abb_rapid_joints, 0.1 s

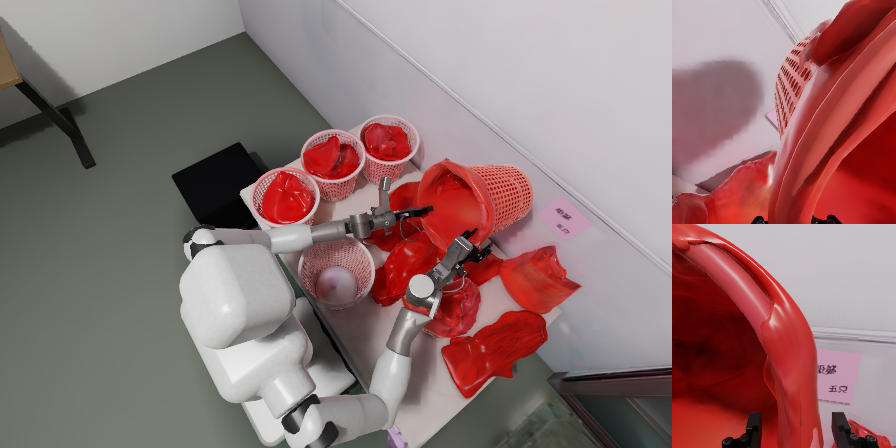R joints 30 19 -32 -93 25 22 -28, 662 -140 686, 100 5 -2, 5 -100 6, 50. L joints -29 9 31 -69 -76 -2 4, 683 60 559, 94 -35 -1, -19 -53 82, 6. Camera 77 -215 1576, 26 37 -89, 81 -58 0
T_ROB_R: MoveAbsJ [30.2,18.6,-31.7,-92.9,24.6,22.3,-28.3], vmax, fine, tool0;
T_ROB_R: g_MoveTo 50.4;
T_ROB_L: MoveAbsJ [-28.9,8.9,31.2,-68.8,-76.1,-2.2,3.7], vmax, fine, tool0;
T_ROB_L: g_MoveTo 5.9;

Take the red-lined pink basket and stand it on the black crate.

T_ROB_R: MoveAbsJ [27.8,19.8,-31.5,-96.6,24.7,23.1,-29.3], vmax, fine, tool0;
T_ROB_R: g_MoveTo 70.0;
T_ROB_L: g_MoveTo 0.0;
